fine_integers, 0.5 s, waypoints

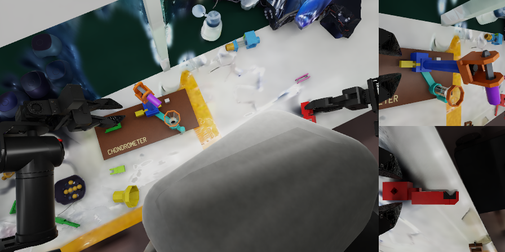R 221 -444 28, 21 60 -77, 25 73 64, 39. L 406 169 114, 0 -70 -71, -100 -1 1, 27. Camera 145 34 873, 19 -7 -98, -34 -94 0
22103,-44447,2848,4713,28167,10180,3858,40554,16869,11398,17805,-17493,7153,2688

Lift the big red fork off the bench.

22172,-44164,2480,4710,28201,10149,3770,40558,16875,11390,17805,-17494,7150,2826
